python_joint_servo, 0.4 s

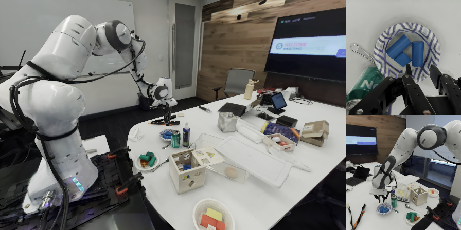R joints 41 47 -14 -103 15 149 60, 568 295 122, 1 -3 -100, 67 74 -1, 34. Camera 126 -511 649, 46 77 -44, 86 -52 0
arm.servo_j([0.720, 0.826, -0.237, -1.806, 0.260, 2.595, 1.046])
arm.gripper.move(0.034)

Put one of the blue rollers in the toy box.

arm.servo_j([0.701, 0.846, -0.210, -1.781, 0.286, 2.592, 1.044])
